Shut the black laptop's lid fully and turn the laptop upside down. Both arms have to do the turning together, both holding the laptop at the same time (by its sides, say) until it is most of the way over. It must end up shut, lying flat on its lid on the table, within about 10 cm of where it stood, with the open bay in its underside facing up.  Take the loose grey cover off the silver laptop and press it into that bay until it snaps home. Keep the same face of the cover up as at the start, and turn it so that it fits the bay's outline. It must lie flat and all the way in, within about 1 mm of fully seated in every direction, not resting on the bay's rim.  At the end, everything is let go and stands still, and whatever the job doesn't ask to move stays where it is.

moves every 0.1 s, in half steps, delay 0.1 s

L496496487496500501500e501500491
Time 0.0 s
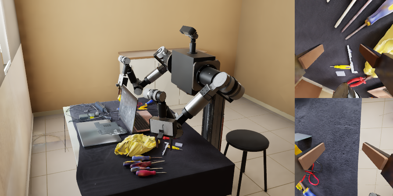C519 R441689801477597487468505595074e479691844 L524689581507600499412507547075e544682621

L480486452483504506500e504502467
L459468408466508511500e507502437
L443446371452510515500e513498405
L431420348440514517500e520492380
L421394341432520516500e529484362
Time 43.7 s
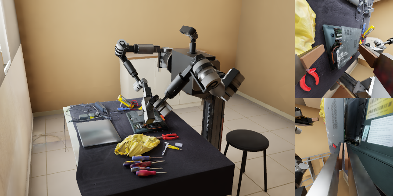C519 R505686707515549414489587548003e443596812 L495672647480567571482426565072e560565555

R500510500
R501510502
R501508502e505490484
R503508501e508486479
R503506501
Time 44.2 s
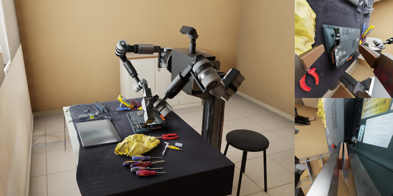C519 R505689707514550415488586549003e444595809 L495672647480567571482426565072e560565555

R501506502
R501506502503500501498
R501504502e506488485
R502504499504500501498
R500506500506500500498
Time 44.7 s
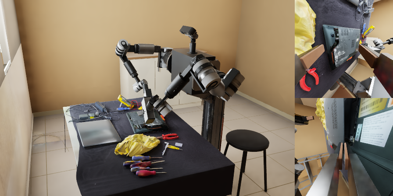C519 R505690708514552416488585550003e445593806 L495672647480567571482426565072e560565555

R500504500507500502498
R500504500507500502498e522456459
R500504500507500502498e526454458
R500504500509500503498
R502504499507500502498
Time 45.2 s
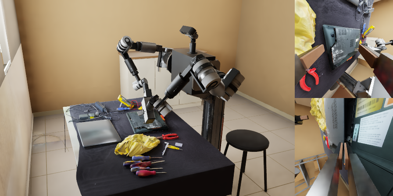C519 R505691708513558419487582556003e450584798 L495672647480567571482426565072e560565555

R500504500504500501498
R500504500507500502498
R500504500509500501498e533456460
R500504500507500502498e534460462
hold
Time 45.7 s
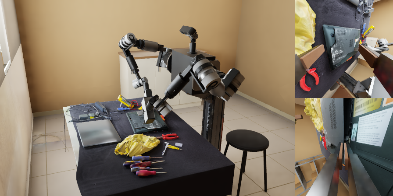C519 R505692708512563423486577562003e455577792 L495672647480567571482426565072e560565555

hold
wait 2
R500504500
R503506501
R503502501500500500514
R500498500500500500507
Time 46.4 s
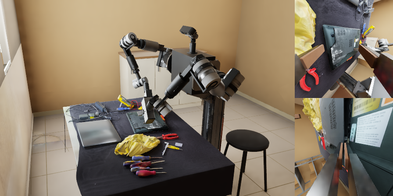C519 R505693708512564424486577562006e456576790 L495672647480567571482426565072e560565555

R499498509e508488493
R497500516e508488498
R495490512
R497476505
R497472503
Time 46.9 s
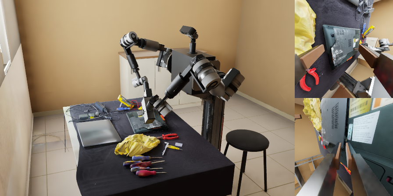C519 R505691710512564424486577562009e458572790 L495672647480567571482426565072e560565555

R497472505
R499472504e518464505
R499476503e519466500
R498484501500500500491
R498488501500500500491
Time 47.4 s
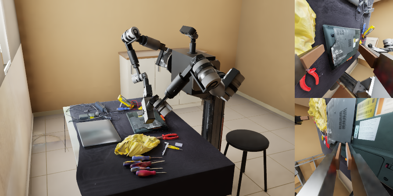C519 R505685711512564424486577562004e461565793 L495672647480567571482426565072e560565555

R500494500
Re506494494
hold
hold
hold
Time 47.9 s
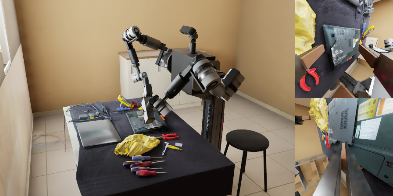C519 R505683711512564424486577562000e462563793 L495672647480567571482426565072e560565555

hold
R498504492502500499500e503500497
R496512476506498500500e508500485
R498520454513494500500e512502473
R499524437516494499500e518504465
R497518427516496499500e522506457
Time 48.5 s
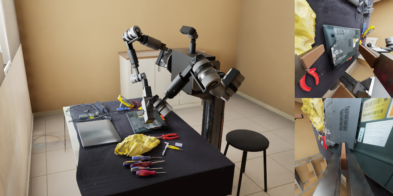C519 R504687704514570430484572568000e463563789 L495672647480567571482426565072e560565555

R502512428516496499500e522506459
R505504433514496498500e522506463
R509498449511496496500e518504471
R504496467506498498500e511502482
R502498487e506500492
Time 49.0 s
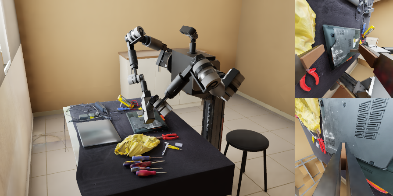C519 R505690689518579441483562577000e468565780 L495672647480567571482426565072e560565555

hold
hold
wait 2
R500512500
R502524499503502501500
R503518501e510504484
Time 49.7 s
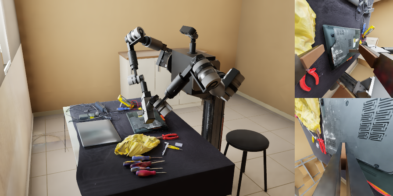C519 R505691687518579441483561577000e468566779 L495672647480567571482426565072e560565555

R501510502
R501510502
R500508500
R500508500
R500506500
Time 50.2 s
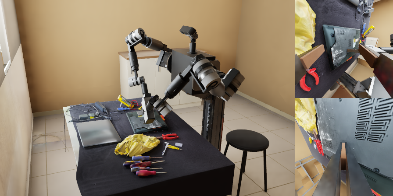C519 R506694687518579442484561578000e470567776 L495672647480567571482426565072e560565555

R500506500
R500506500
R500504500
R500502500
R501502502
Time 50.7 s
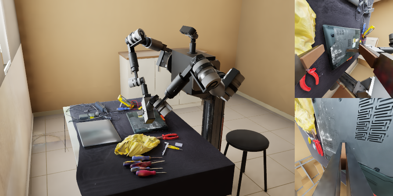C519 R506695687518579442484561578000e469568775 L495672647480567571482426565072e560565555

hold
hold
R499490504
R496478508
R494474508
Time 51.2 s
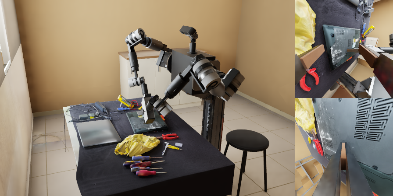C519 R506694688518579442483561578000e469567776 L495672647480567571482426565072e560565555

R496480508
R496480508500500500540
R495476510500500500540
R495474512498500501531
R495474512498500501510
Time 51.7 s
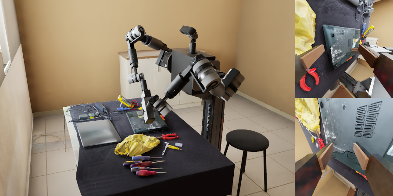C519 R504688691518579442483561578043e469562781 L495672647480567571482426565072e560565555

R495476512
R495476510
R495476510
R495476512
R496486506
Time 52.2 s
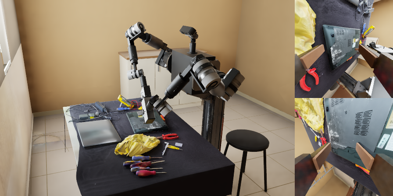C519 R503681694518579442483561577049e469558787 L495672647480567571482426565072e560565555

R498496501
hold
hold
hold
hold
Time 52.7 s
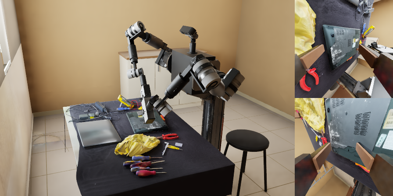C519 R503680695518579442483561577049e469557788 L495672647480567571482426565072e560565555

hold
hold
hold
hold
hold
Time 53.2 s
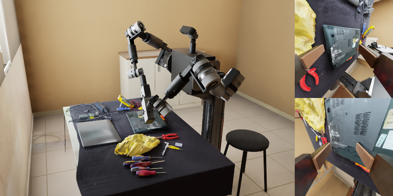C519 R503680695518579441483561577049e469557789 L495672647480567571482426565072e560565555

hold
hold
hold
hold
hold
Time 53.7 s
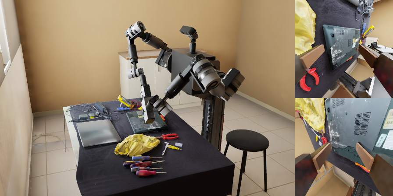C519 R503680695518579441483561577049e469557789 L495672647480567571482426565072e560565555

done
